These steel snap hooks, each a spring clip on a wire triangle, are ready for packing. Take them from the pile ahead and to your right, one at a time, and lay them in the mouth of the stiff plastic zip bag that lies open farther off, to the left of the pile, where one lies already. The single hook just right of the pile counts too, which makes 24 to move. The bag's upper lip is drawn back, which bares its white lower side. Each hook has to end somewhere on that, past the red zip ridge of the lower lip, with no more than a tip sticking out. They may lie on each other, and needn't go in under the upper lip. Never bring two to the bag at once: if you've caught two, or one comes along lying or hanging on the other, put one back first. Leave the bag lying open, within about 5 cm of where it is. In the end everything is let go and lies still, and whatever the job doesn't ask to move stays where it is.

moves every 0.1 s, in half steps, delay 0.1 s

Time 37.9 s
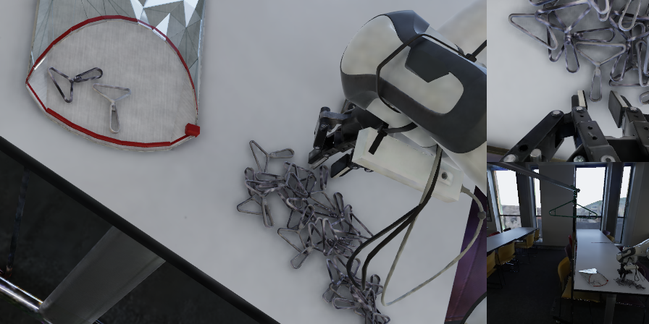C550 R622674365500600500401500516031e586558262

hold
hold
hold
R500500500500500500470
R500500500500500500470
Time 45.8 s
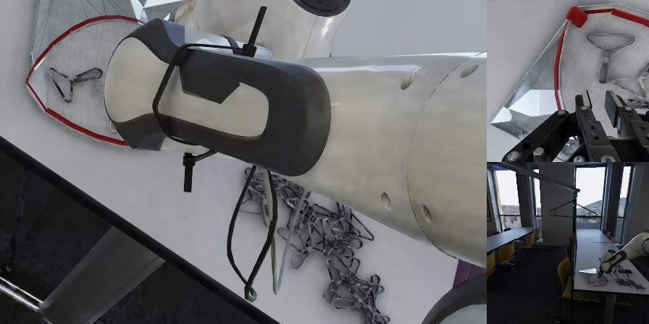C550 R557664376499594534418518446023e566543258

R589460434483520506500
R567476444486516507500
R565484449486518507500
R564490454484520510500
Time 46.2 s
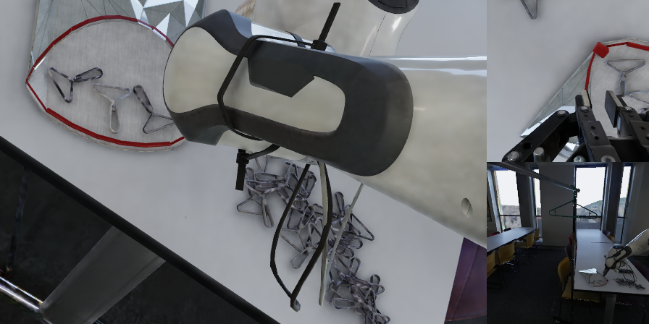C550 R570658371501595530413516453023e570536254

R573492455483522511500
R561490463486518509500
R567490468488520508508
R571490473486522509508
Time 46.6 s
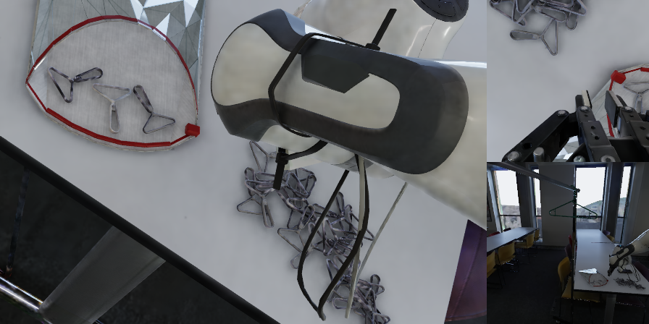C550 R581659367501597524409511460023e574535253

R578492474484524510506
R563490482488520508500
R567492485487522507500
R569496486487524507500
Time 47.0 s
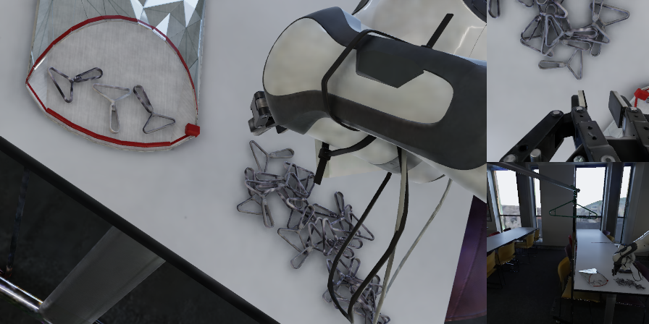C550 R593658363501598518405507468031e578535252

R580500486486526507500
R563502492490522508500
R566506495490522508500
R571510496487524507500
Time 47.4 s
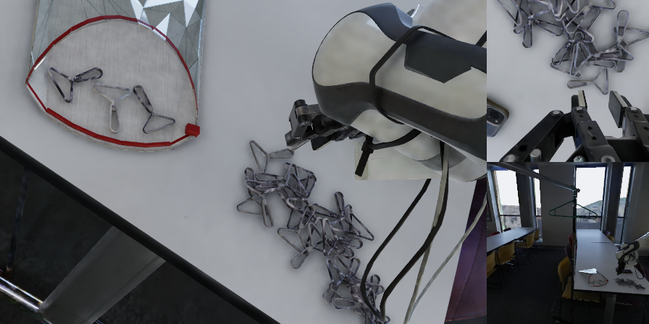C550 R605657360502599512403504478031e581535252

R575512496487526507500
R562510501489522506500
R554510504491520505500
R544510505492518507500
